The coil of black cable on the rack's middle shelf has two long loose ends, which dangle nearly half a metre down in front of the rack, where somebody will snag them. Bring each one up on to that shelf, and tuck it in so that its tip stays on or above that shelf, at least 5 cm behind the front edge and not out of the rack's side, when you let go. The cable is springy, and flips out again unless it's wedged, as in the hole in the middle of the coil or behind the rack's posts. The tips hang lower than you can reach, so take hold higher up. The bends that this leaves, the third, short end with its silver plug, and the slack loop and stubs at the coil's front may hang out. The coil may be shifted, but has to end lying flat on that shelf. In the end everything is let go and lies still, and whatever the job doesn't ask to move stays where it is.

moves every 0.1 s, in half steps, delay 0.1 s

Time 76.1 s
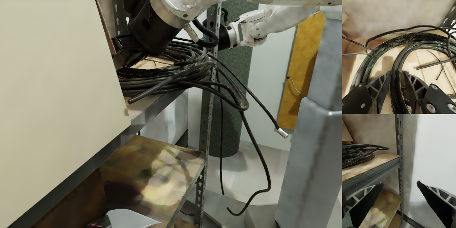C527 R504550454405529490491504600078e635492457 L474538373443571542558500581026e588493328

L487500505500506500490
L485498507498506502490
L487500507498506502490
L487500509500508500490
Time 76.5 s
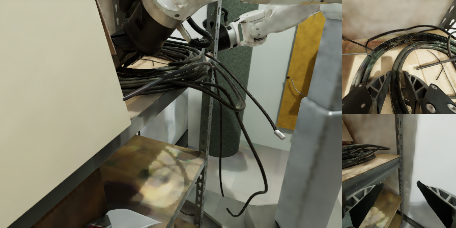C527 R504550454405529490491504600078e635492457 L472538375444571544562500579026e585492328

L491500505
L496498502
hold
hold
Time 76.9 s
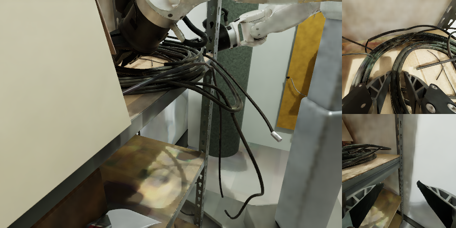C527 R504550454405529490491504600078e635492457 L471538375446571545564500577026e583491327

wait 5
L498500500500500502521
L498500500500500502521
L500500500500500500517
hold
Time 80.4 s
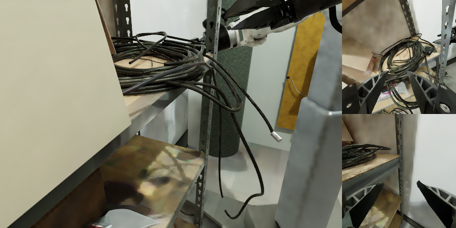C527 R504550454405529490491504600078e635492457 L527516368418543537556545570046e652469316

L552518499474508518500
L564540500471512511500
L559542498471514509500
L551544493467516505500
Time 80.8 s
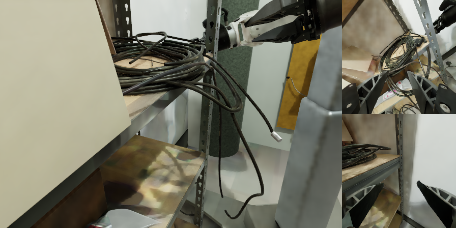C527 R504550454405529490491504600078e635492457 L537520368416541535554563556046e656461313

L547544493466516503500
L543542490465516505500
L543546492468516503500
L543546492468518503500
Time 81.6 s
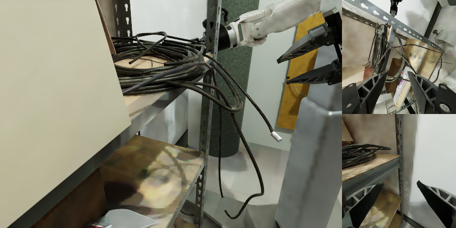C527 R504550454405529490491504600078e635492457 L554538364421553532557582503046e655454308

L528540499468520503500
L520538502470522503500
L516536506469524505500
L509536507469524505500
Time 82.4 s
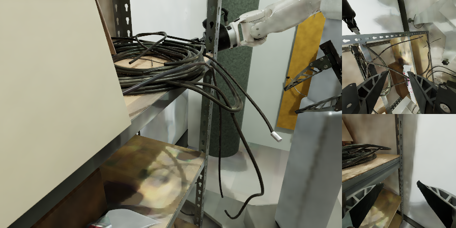C527 R504550454405529490491504600078e635492457 L560553366429563531543574449046e648459305

L492528517474528503500
L492530515474528503500
L492528515474526503500
L492530515474526503500
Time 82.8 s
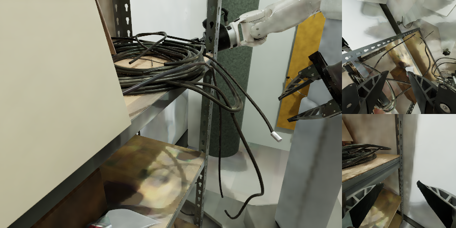C527 R504550454405529490491504600078e635492457 L559559369434568532529563427046e644464304

L494528518474528503500
L492528515474528503500
L492528517474526503500
L490530517474526503500
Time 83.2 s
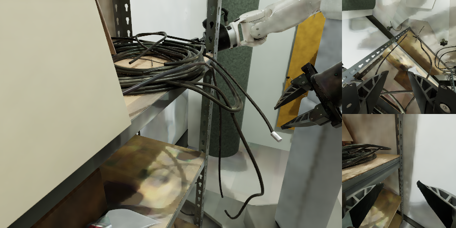C527 R504550454405529490491504600078e635492457 L558565372439573531511546412046e640469305

L492532521476526502500
L483536524476526502500
L479538530476528504500
L472544535478528504500
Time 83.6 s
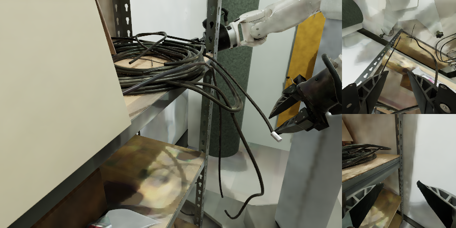C527 R504550454405529490491504600078e635492457 L556572376444578528491529405046e635476309

L470550541480528502500
L477530526488516501500
L477528526490512501500
L475538534488518501500
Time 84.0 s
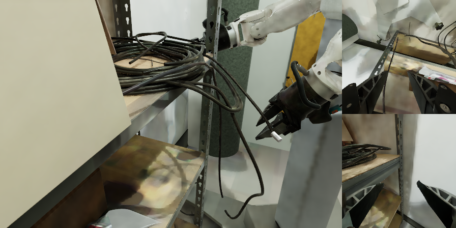C527 R504550454405529490491504600078e635492457 L551580382447580527476516404046e629485314

L470536537490518501500
L473532529492514499500
L479526526494510499500
L482520520494508499500
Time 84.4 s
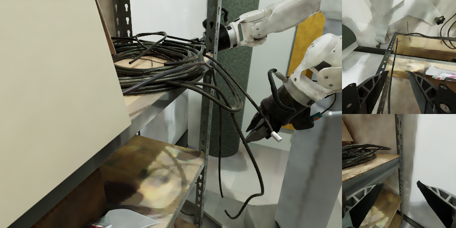C527 R504550454405529490491504600078e635492457 L546587388450582527465509407046e622491320

L488518517496508500500
L488512515498506500500
L493510511496504500500
L491508513498504500500
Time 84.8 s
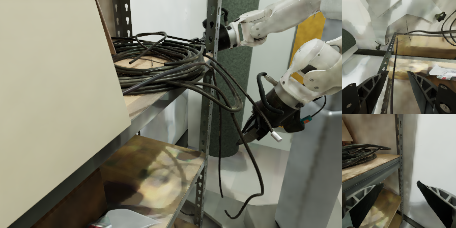C527 R504550454405529490491504600078e635492457 L544591391452583527461507408046e619493323

L493510513498506500500
L491510509498506502500
L493508511
L495504508
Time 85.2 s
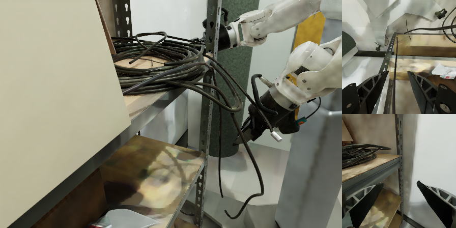C527 R504550454405529490491504600078e635492457 L542593393452584527458505409046e617494325

L497500506
hold
hold
L491516511498500500494
L482534516498500500494
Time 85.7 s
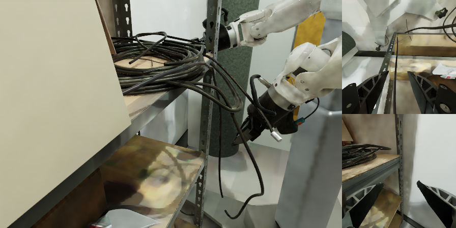C527 R504550454405529490491504600078e635492457 L541594394452584527458505409045e615495326

L478540520498500500491
L479542514498500500494
L487524509
L489524505498500500494
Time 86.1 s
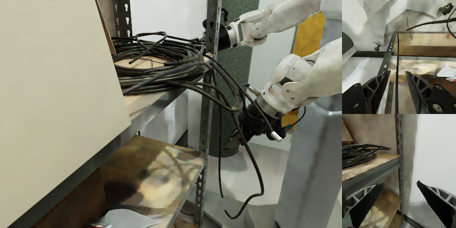C527 R504550454405529490491504600078e635492457 L537601398452584526458504409036e611498333

L487526509498500500495
L487524513
L491516505
L496514504498500500494
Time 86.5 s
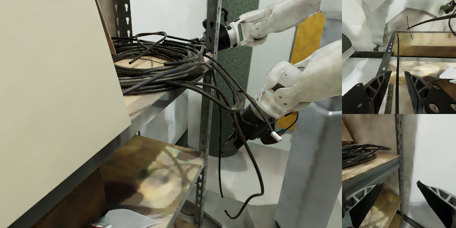C527 R504550454405529490491504600078e635492457 L535605399452584525458503409031e607500337

L493514505498500500494
L493512507
L493512505
L494512503
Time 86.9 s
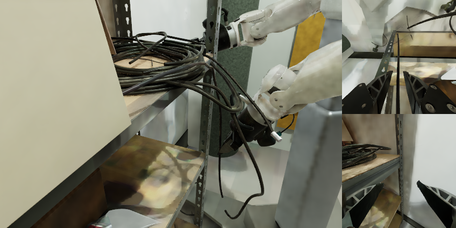C527 R504550454405529490491504600078e635492457 L534608401452584525458503409026e605500340

L493512505
L494510503
L498504502500500500475
L500502500500500500475
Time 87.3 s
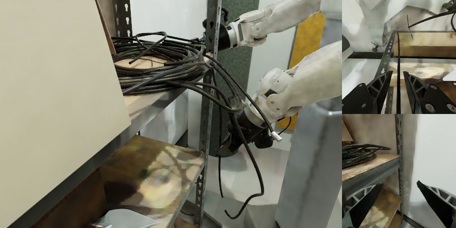C527 R504550454405529490491504600078e635492457 L533610401452584525458503409019e604501342

L500500500500500500488
L500500500500500500495
L500500500500500500495
L500500500500500500495
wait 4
L521480488510488501495
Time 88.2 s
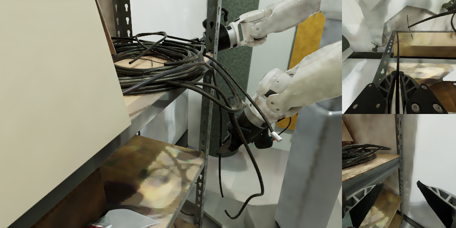C527 R504550454405529490491504600078e635492457 L533610401452584525458503409006e605501342

L543462474522476502495
L556458463526472503495
L552454467526470505495
L547452471526470505495
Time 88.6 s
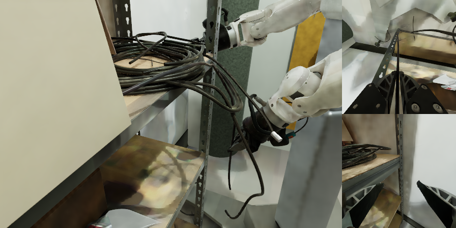C527 R504550454405529490491504600078e635492457 L541603396446579529473516405006e616498334

L545452470526470503495
L539450470528472501495
L535450473530474501495
L527448473528474501495
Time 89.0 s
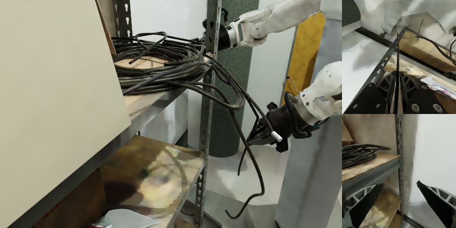C527 R504550454405529490491504600078e635492457 L550593391439572532492535406006e629492327

L524448476528474499495
L516446479530476499495
L512446479532476499495
L508444477532478497495
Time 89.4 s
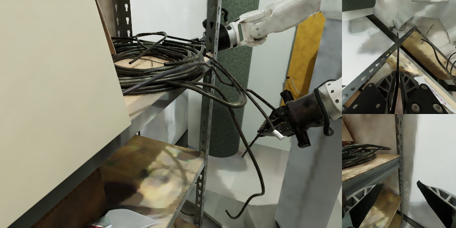C527 R504550454405529490491504600078e635492457 L555583387434566536509554417006e638486322

L508444479530478497495
L506442479530478497495
L510444481532478497495
L506446479530478497495
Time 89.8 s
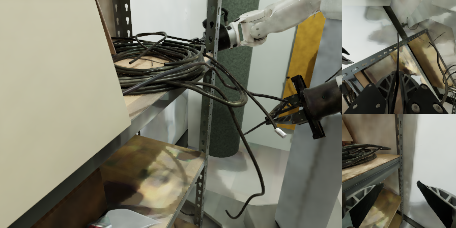C527 R504550454405529490491504600078e635492457 L557572384430559540523572435006e644479317

L508448481530478497495
L506446482530478497495
L506450482531478495495
L502450484533480495495
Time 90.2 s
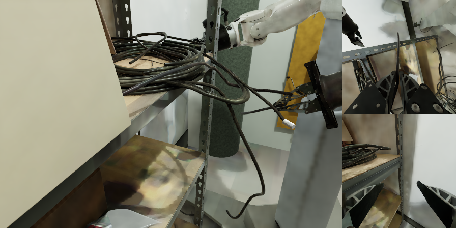C527 R504550454405529490491504600078e635492457 L559562380425552541534584458006e648472315

L501452486533480495495
L499452488531480495495
L499452490531480493495
L497452488533480493495
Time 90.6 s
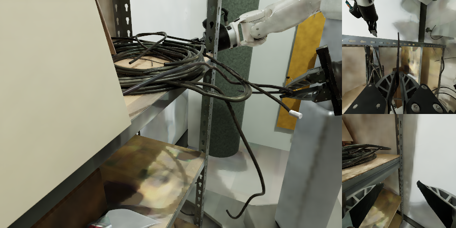C527 R504550454405529490491504600078e635492457 L560552378421546541543589484006e652467314

L497454490533480495495
L497454490531482495495
L497454490533480493495
L495454489533480493495
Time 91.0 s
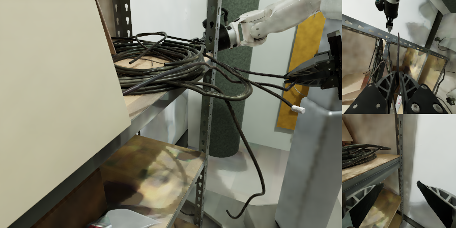C527 R504550454405529490491504600078e635492457 L560544376418540540548587513006e655462313

L495456493533482493495
L490458495531482493495
L486462497531482491495
L484464500533482489495
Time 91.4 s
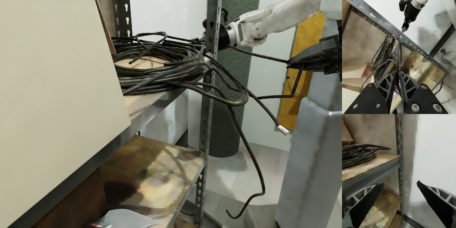C527 R504550454405529490491504600078e635492457 L559536375415536538550577539006e658458313

L482466502533484489495
L480466504533484487495
L477468506531484487495
L475468508531486487495
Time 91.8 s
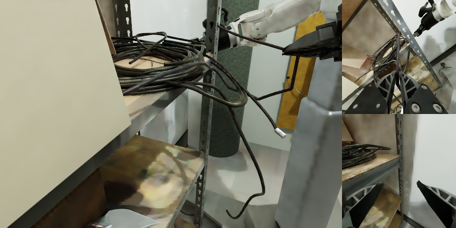C527 R504550454405529490491504600078e635492457 L556529376414535536550560562006e660456314

L473470507533486487495
L473470507533484487495
L473470509531486487495
L481480504519492494495
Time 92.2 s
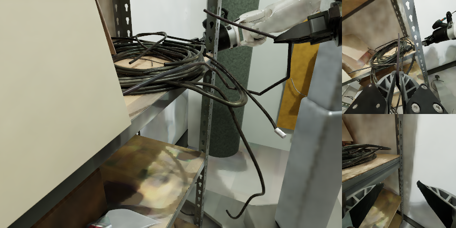C527 R504550454405529490491504600078e635492457 L551524378414536535548537580006e661457316

L490488501
L498498500
hold
hold
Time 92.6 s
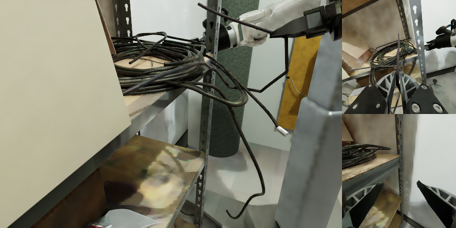C527 R504550454405529490491504600078e635492457 L550523378413536535547532582006e661458317

L483498508513498491495
L468496519524494480495
L456488522528494481495
L455488524528494483495
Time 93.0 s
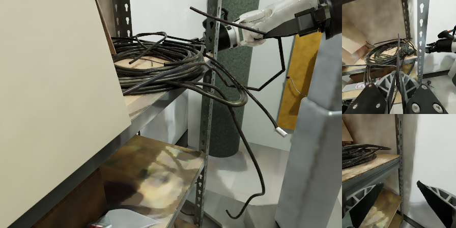C527 R504550454405529490491504600078e635492457 L546523380416540537547517587006e660461318

L452492521526494482495
L449490525526494482495
L443488528524496484495
L439488532522496484495
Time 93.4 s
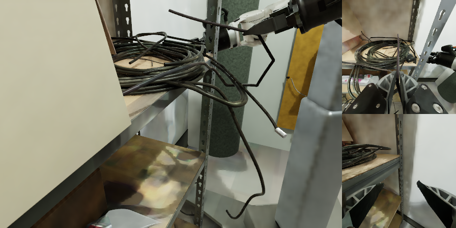C527 R504550454405529490491504600078e635492457 L537522385421545542544494590006e656472323

L435492532518498486495
L432494533515500487495
L451494523509500493495
L453494524507502493495
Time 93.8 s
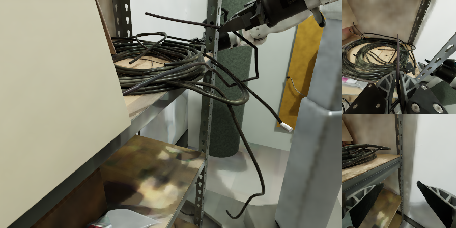C527 R504550454405529490491504600078e635492457 L524521392425548547541478588006e645486331

L445498531507504489495
L443492526505504494495
L445492531505506494495
L442496536503508490495
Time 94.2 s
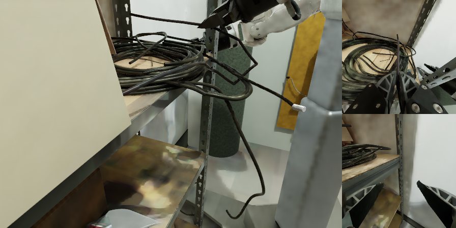C527 R504550454405529490491504600078e635492457 L515521397430551551542472586006e634494336

L449492529502508496495
L453492531502510496495
L450498539501514492495
L447490547498518496495e402510498
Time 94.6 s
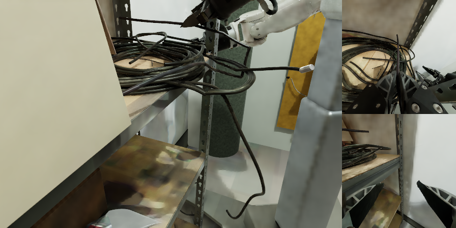C527 R504550454405529490491504600078e635492457 L505521405437554556546468582006e619499340

L458492542496518496495e411500487
L474496523496510498495
L480496520496508500495
L487500527496512498495
